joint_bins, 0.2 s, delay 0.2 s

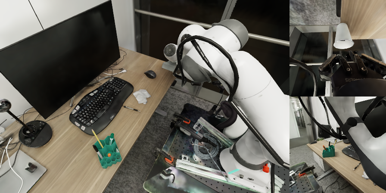R joints 6 52 -51 -108 -39 172 102, 545 -503 149, 8 -74 -66, 100 8 3, 38. Camera 235 444 837, 36 -55 -76, -84 -54 0

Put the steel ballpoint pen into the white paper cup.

97 116 163 140 161 97 81 108
